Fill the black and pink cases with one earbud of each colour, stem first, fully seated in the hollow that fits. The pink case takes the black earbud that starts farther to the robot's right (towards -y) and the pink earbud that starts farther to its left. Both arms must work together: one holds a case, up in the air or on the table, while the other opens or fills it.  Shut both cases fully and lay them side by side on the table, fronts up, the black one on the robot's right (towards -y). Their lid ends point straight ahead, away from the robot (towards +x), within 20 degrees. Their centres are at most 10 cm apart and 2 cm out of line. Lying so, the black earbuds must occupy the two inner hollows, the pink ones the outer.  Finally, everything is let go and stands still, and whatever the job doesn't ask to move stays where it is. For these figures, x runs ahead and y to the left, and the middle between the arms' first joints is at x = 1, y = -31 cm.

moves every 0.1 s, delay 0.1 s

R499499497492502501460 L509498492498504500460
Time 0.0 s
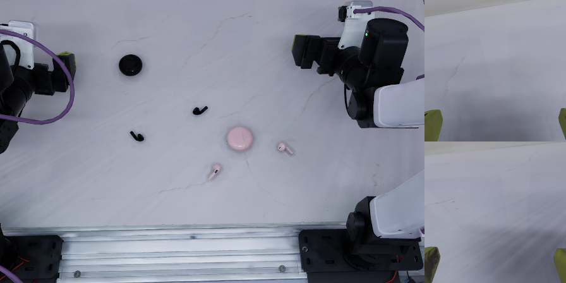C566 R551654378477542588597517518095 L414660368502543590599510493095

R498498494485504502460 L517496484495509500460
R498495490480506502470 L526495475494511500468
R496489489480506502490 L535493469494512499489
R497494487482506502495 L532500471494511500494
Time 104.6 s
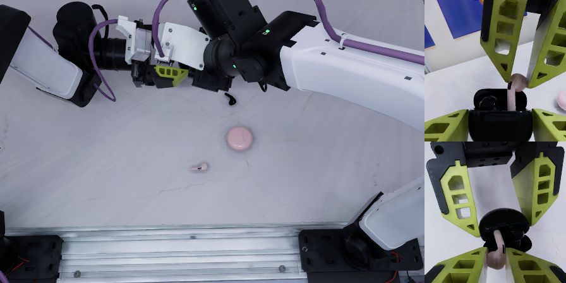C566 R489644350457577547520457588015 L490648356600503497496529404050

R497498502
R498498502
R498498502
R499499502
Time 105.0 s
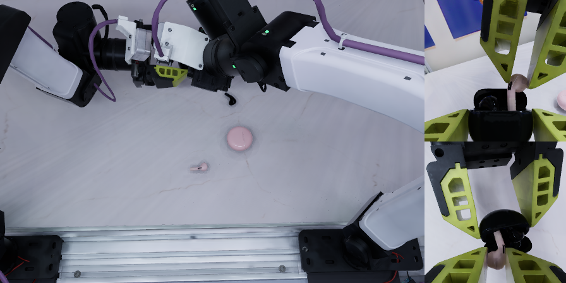C566 R489644350456576547521457588015 L490648356600503497496529404050

hold
hold
hold
hold
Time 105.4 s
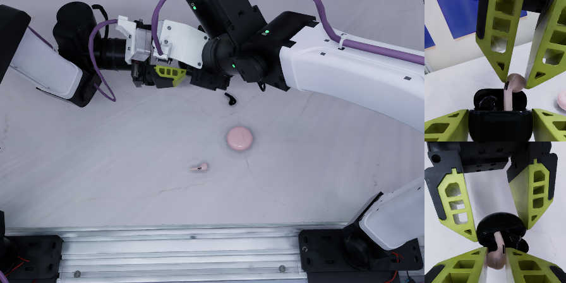C566 R488643350455575548521457588015 L490648356600503497496529404050

R501502499
R501502499
R501502499
R501502499
R501502499
R501502499
R501502499
R501502499
R501502499
R501502499
R501502499
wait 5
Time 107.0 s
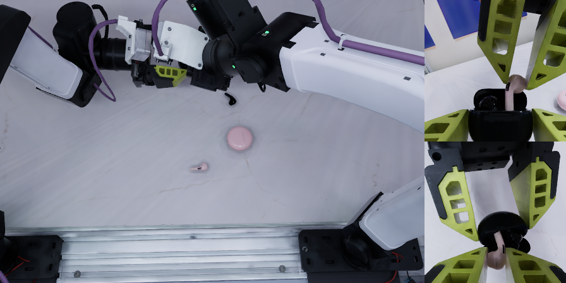C566 R488644350456576548521457588015 L490648356600503497496529404050

hold
R498498502
R496496503501499501500
R496495503
R496495503
R497495503
R496495503
R496496503
R495497503
R495497504
R495497504
R495497503
R495496503
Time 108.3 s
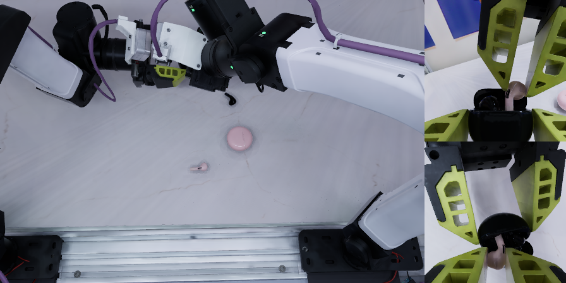C566 R488645351456576548521457588015 L490648356600503497496529404050

R495498503
R495499502
R495501502
R496501501
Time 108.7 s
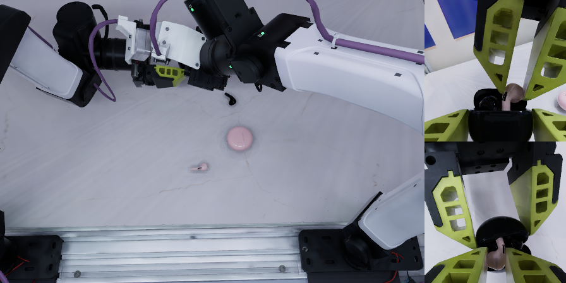C566 R487645351455575548521456587015 L490648356600503497496529404050

R497500500
R497499500
R498499500
R498499500
R498499500
R498499500
R498499500
R498498500
R499498500
